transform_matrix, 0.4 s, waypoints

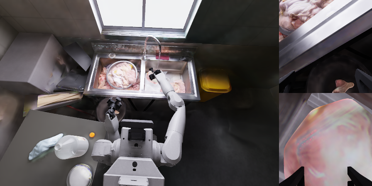R 844 -138 -171, 31 25 -92, 54 -84 -5, 56. L 446 242 -5, 80 -2 -60, -35 -83 -44, 89. Camera 44 -16 1124, 40 2 -91, 5 -100 0
right matrix: 0.785 0.539 0.305 0.844 0.481 -0.841 0.248 -0.138 0.391 -0.048 -0.919 -0.171; gripper: 0.056
left matrix: 0.490 -0.354 0.797 0.446 -0.561 -0.828 -0.023 0.242 0.668 -0.435 -0.604 -0.005; gripper: 0.089

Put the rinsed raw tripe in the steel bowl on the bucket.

right matrix: 0.784 0.528 0.327 0.846 0.477 -0.849 0.228 -0.145 0.398 -0.023 -0.917 -0.172; gripper: 0.012
